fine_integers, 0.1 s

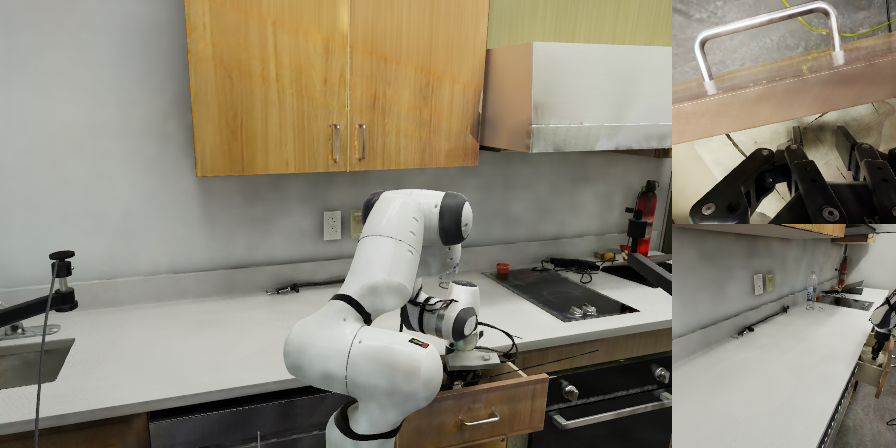R 455 -382 85, -1 1 -100, 10 99 1, 34. Camera -676 157 890, 96 -17 -24, -17 -98 0
45490,-38165,8477,-1616,-31316,-166,3431

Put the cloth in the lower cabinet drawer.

46230,-39646,8510,-1571,-31388,47,3377
